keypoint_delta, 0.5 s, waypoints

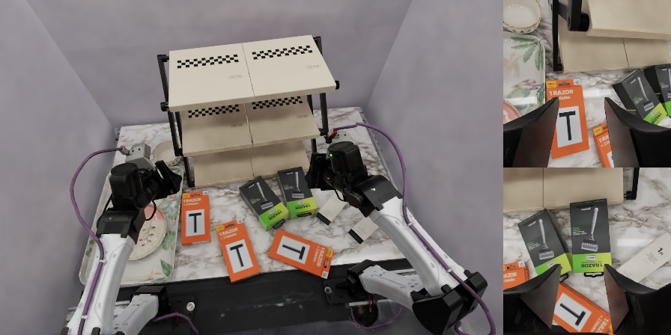R 178 721 446, -24 62 75, 97 18 16, 48. L -259 715 438, 17 44 88, 94 -35 0, 52. Camera 962, -2 83 55, 100 2 0

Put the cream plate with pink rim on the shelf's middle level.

R433520491496509488475522476 L492511482460527501488532470
